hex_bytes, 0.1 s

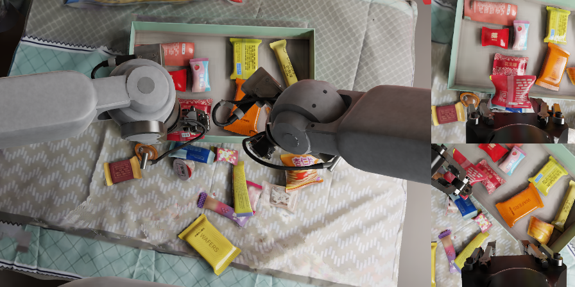R 87 1071 257, -12 98 13, 69 -1 72, 37. L -58 1083 272, 15 99 8, 98 -16 9, 68. Camera 1170, 0 97 23, 100 0 0

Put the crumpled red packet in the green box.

7E37988067D78008CB9868687C68047EA80189B3FD
